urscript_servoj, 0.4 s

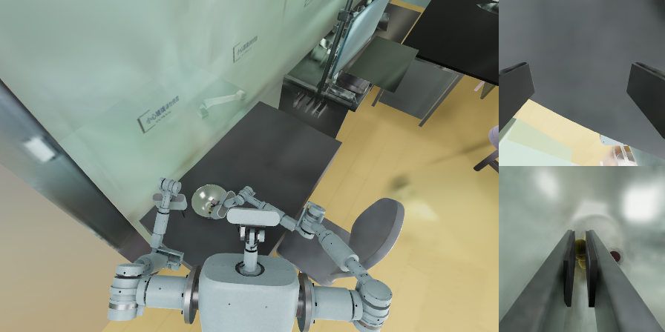R joints 12 110 17 -40 57 49 -15, 517 228 46, 21 52 -83, 93 -36 1, 8. L joints -155 -89 101 -112 -6 132 -15, 443 415 110, -4 0 -100, 1 -100 0, 88. Camera -125 16 1444, 56 1 -83, 6 -100 3
servoj([0.2135, 1.9115, 0.2932, -0.6921, 0.9923, 0.8537, -0.2675]) # right
rq_move(230) # right
servoj([-2.7024, -1.5589, 1.7651, -1.9528, -0.1075, 2.3118, -0.2632]) # left
rq_move(0) # left

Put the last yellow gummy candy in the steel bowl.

servoj([0.2593, 1.8549, 0.2784, -0.8405, 0.9824, 0.9448, -0.1355]) # right
rq_move(169) # right
rq_move(3) # left
